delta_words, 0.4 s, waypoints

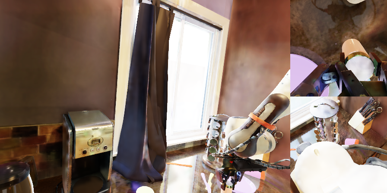R 436 465 629, 0 100 1, -99 0 -16, 45. Camera 538, 1 10 100, 100 -8 0

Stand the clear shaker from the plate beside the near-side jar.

R left 6 up 22 near 7 tipaway 0 close 41
